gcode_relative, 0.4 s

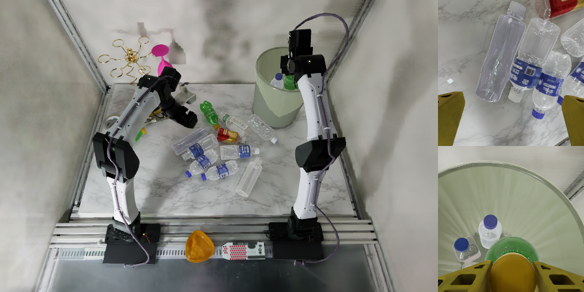R 539 -297 343, 74 -23 -63, -13 -97 19, 29. L 391 120 192, 13 -31 -94, -57 -80 18, 80. Camera -166 -6 965, 50 -1 -87, -1 -100 1

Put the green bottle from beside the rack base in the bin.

T1 G91 G1 X22.8 Y-16.9 Z-39.5 A1.6 B2.9 C-2.0 S21.5
T2 G91 G1 X-0.8 Y10.7 Z-18.6 A2.1 B0.9 C-4.5 S80.6
